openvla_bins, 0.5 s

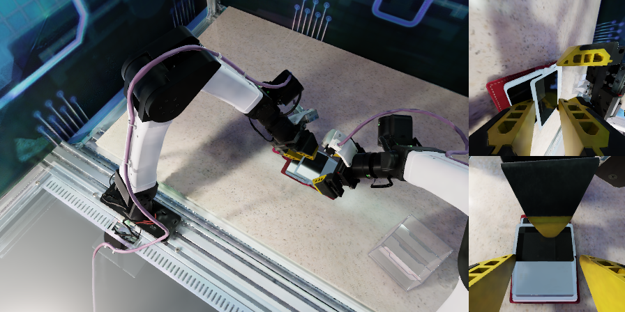R 228 29 756, -58 6 81, 52 -74 42, 95. L 184 2 765, 68 65 35, 50 -6 -87, 34. Camera 705, 0 -49 -87

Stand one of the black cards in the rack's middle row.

126 131 128 128 128 128 255 128 128 128 128 128 128 91
